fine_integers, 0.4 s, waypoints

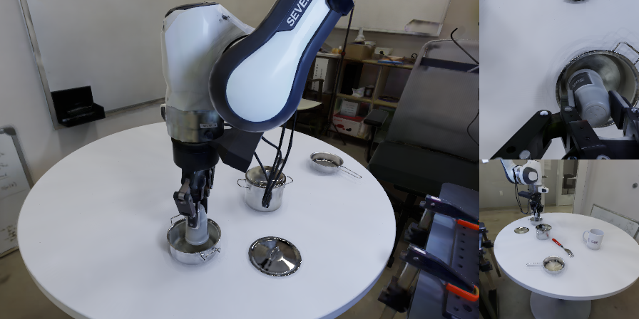R 537 241 72, 0 -1 -100, -40 92 -1, 38. Camera 228 539 414, 53 -71 -46, -79 -61 5
53697,24091,7204,6385,-30752,219,3794

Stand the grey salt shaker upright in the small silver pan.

52751,18716,15522,4404,-31070,2,64
